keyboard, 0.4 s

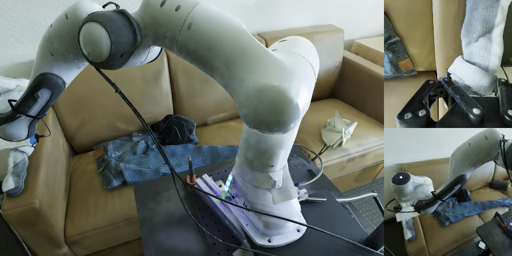R -612 625 627, -18 95 24, -94 -9 -33, 59. Camera 918, 0 65 76, 100 0 0

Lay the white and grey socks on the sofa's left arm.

> a2 f8 w7 x40
